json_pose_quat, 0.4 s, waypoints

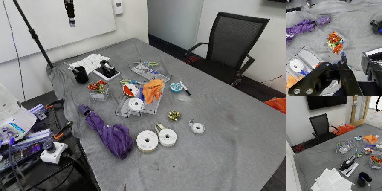R 408 78 435, -20 -3 -98, 18 98 -7, 29. Camera 269 -714 629, 39 62 -68, 82 -57 -6
{"arm": {"position": [0.408, 0.078, 0.435], "rotation": [0.098, -0.095, -0.990, 0.024], "gripper": 0.029}}

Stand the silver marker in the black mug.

{"arm": {"position": [0.545, 0.061, 0.318], "rotation": [0.055, -0.180, -0.982, 0.018], "gripper": 0.025}}
